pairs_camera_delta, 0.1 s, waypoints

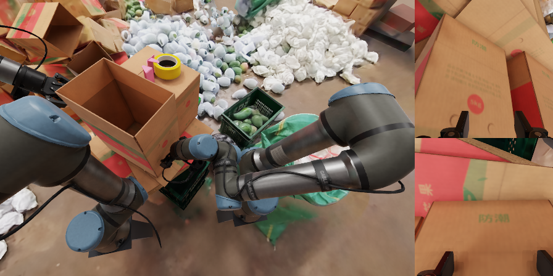R -171 69 767, -53 16 83, -48 75 -46, 87. L -508 -156 689, 60 28 75, -17 -87 46, 51. Camera 1569, 9 -48 -87

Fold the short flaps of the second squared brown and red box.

R: position x=-6 y=-5 z=-1 rotation rx=+0.0 ry=+0.1 rz=+0.0 grip=+1 | L: position x=+2 y=-15 z=-9 rotation rx=+0.1 ry=-0.2 rz=-0.3 grip=-6
